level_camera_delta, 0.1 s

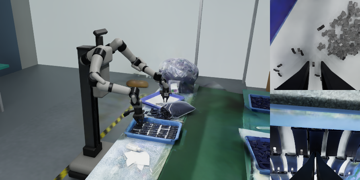R 39 805 1495, 15 99 -4, 23 0 97, 2. L 266 814 1940, -1 100 0, -100 -1 6, 17. Camera 836, 0 34 94, 100 0 0

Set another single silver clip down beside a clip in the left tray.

R502504501500500500499 L500502501500500500501
